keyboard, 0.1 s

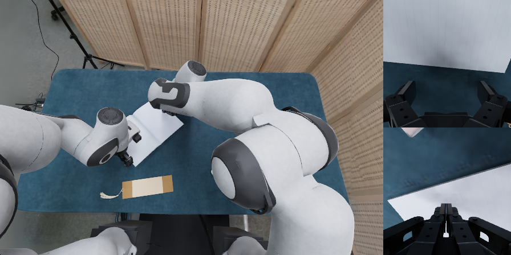R -104 815 426, -41 91 0, 34 16 -93, 1. L -287 833 203, -20 97 -14, 75 6 -66, 77. Camera 858, 2 92 38, 100 -2 0

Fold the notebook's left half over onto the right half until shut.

R> x1
